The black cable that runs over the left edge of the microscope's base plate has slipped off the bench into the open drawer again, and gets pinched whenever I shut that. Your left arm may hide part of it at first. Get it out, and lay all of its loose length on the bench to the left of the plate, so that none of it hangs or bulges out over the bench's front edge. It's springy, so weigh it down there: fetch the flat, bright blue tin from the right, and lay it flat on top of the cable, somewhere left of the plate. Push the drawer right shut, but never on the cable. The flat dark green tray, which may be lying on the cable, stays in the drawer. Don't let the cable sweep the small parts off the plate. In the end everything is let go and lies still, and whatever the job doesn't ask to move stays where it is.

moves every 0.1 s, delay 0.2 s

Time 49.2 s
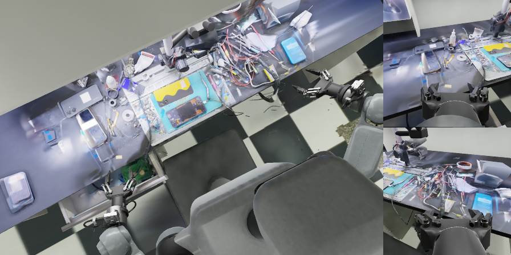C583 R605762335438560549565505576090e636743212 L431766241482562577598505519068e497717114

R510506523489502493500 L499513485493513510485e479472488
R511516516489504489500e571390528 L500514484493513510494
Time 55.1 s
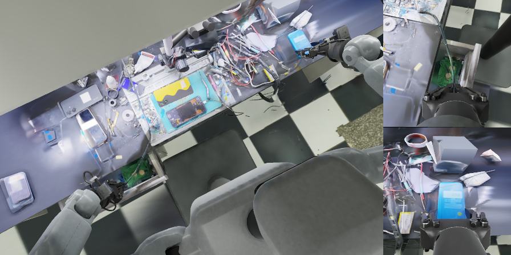C583 R613770369475587542587502549069e671666263 L432782225518596520568502427006e420632169

R493493498501496501490 L501478500499500500495
R488491497501494501490 L502470499
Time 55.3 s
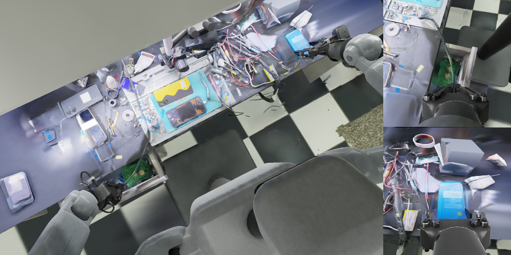C583 R611768368473587541584501554069e671665262 L433776224518597519567502426006e424626169

R486490497501493501490e498491501 L500464502499501500495
R491493498501496501490e498489502 L502478500
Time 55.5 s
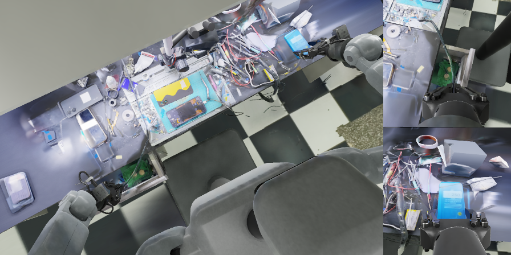C583 R610767367471587540582501557069e671664262 L433771224518597518568501426006e427621169

R493495496501496500490 L499478503
R489494495500494500490 L500469503
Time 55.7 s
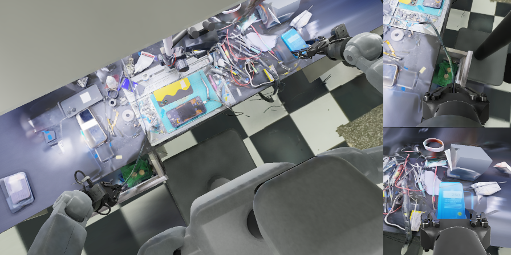C583 R607765367468586540580502560069e671663262 L433764224519597517567500426006e432616168

R485491496501492501490 L497464505
R490494499501495501490 L498478503
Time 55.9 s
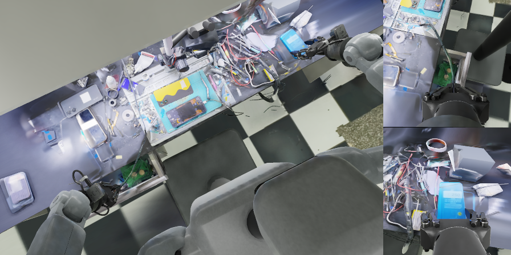C583 R605764366467586539578501563069e671662263 L433759224519597516567499426006e435613167

R490494497501496501490e498491503 L498479505
R488493497501495501490e497490503 L499474505
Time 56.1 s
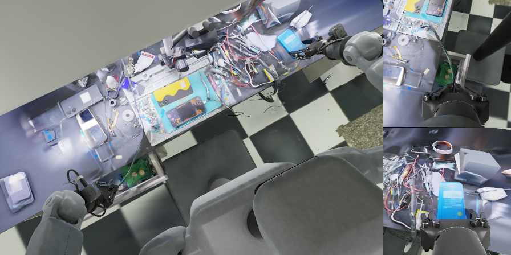C583 R603763365465586538575501567069e671661263 L433753225519597516567499426006e440609165

R490495495500495500490 L495473506
R493495497500495500490 L495478505
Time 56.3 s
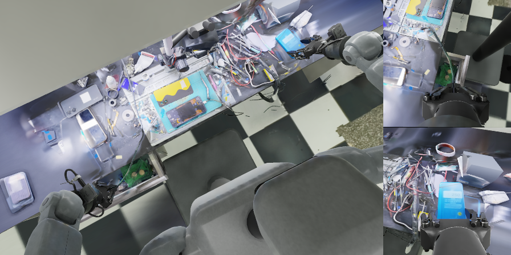C583 R600762365463585538573501569069e670660263 L433749225520597516567499426006e443608164

R494495498500497500490 L496486504
R495496500501498500490 L497488504
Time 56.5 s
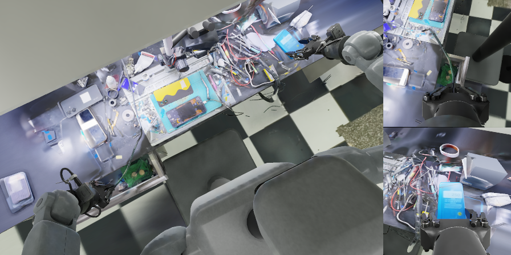C583 R598761364461585536570501571069e670659264 L433743226519597516567499426006e446606163

R494497499e497491503 L498488504
R495497499500498501490e497489504 L497489504
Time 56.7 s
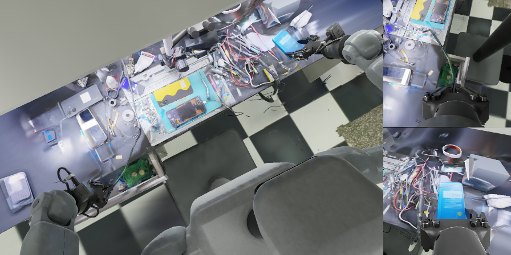C583 R597760364461585536569501573069e670659264 L432741226519597516567499426006e448605162

R499499498500498500490 L497491503
R500499499 L498492503
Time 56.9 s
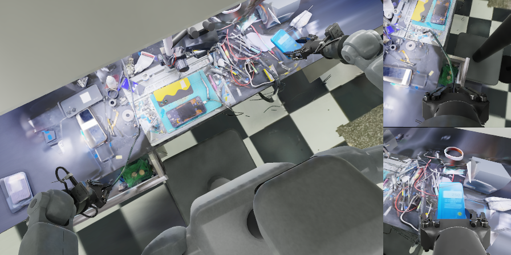C583 R595759364460584536568501574069e670658264 L432739226519597516567499426006e449604161

R500498500500499500490 L498493503
R498497500 L498494502
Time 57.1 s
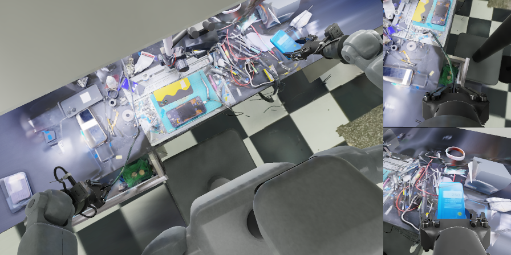C583 R595759363459584535567501574069e669657265 L432737227519597516567499426006e450604161

R499497500500498500490e497491503 L498494502
R498497500e496489504 L498494503
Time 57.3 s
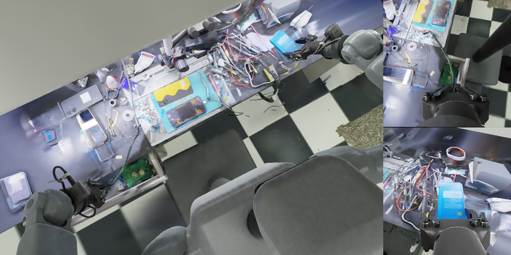C583 R595759363459584535566501575069e669657265 L432736227519597516567499426006e451604161

L498495503
L498497502
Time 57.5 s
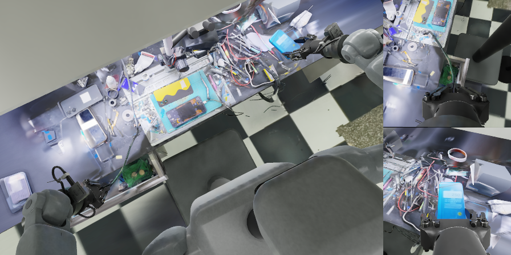C583 R594758363458584534565502576069e669655265 L432735227519597516567499426006e452603160

L499498502
R501498501 L499499501
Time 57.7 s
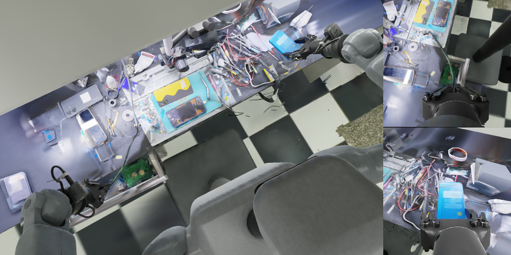C583 R594759363458584534565502576069e668654266 L431735227519597516567499426006e452603160

L499499501
hold
hold
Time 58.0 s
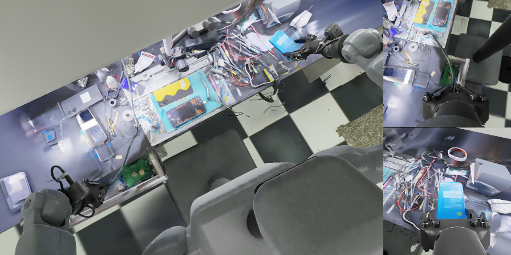C583 R594759363458584534565501576069e668654266 L431734227519597516567499426006e452603160

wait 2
R489500494501493501490 L493507509500502502494
R478500487501485501490 L486515517500503503494
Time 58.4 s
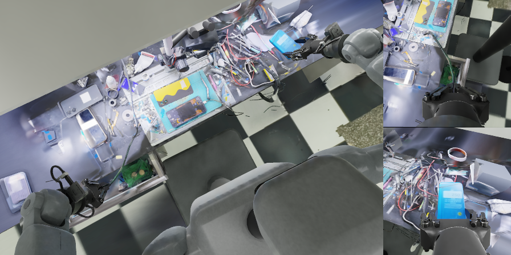C583 R594758363458584534565501576069e668654266 L431734227519597517567500426006e452603161

R473502483501482501490 L484521519500504503494
R470501483501482502490 L483521519500505504494
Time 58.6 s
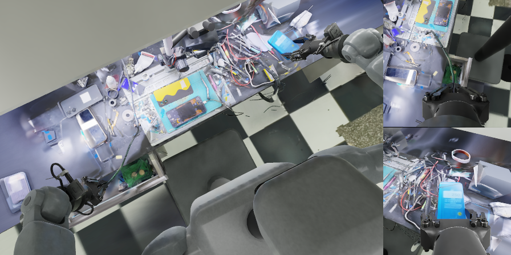C583 R592758361455584532559501581069e668654266 L429736230517597517566501425006e449604162

R470502483500484502490 L483521519500505504494
R469502484501486502490 L483521520501505504494
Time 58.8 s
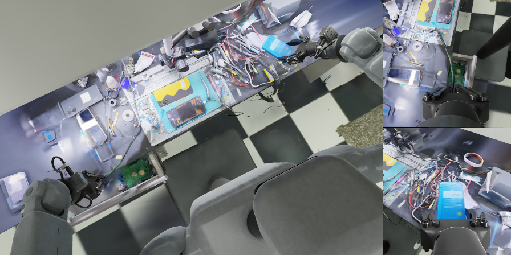C583 R586758358451583526548501588069e668655267 L425740234515597516563503423006e444606166

R468502483501488502490 L483522519501505504494
R467502480500488502490 L484523518500505504494
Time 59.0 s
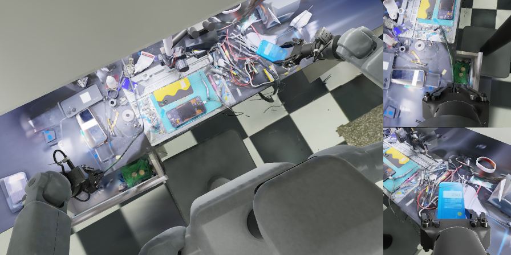C583 R580758354447582521538501593069e668657269 L422744238512598517560506420006e439609170

R466502480500489501490 L485524517500505504494
R466502481500490501490 L485525517500505504494
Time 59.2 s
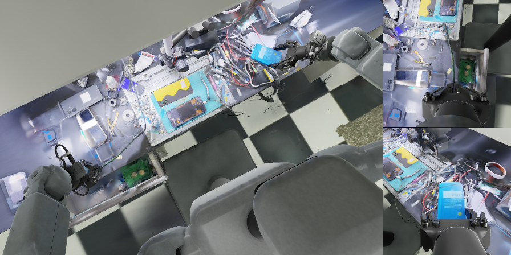C583 R575758351445582517530501595069e668659270 L418749242510598517557508418006e434612174

R465501480500490502490 L486527514500504503494
R466502481500491502490 L487529513500502502494
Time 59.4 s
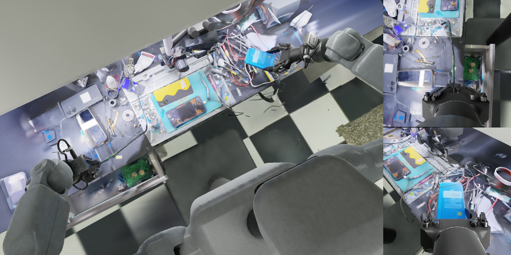C583 R569759347443581513523501597069e667662272 L415753246507598517553510416006e430615178

R466502480499491501490 L489531509500501502494
R465502480499491501490 L490532506500502502494
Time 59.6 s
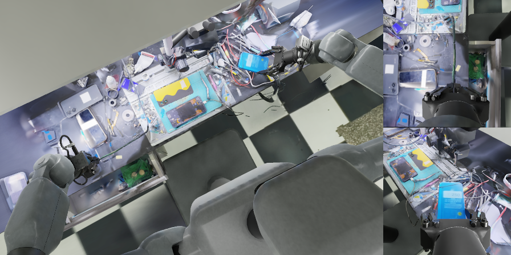C583 R563759344442581509517501599069e667665275 L412759249506598517550512414006e426619182

R464500481500492502490 L493534503
R465500480500492502490 L493535502500502501494
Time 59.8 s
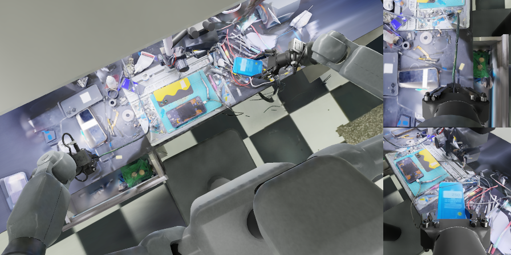C583 R557760340442581505511502599069e666669277 L410765251504598517549513414006e422623186

R465500480500492502490 L495531500
R465500480500492502490 L497526500499501501494
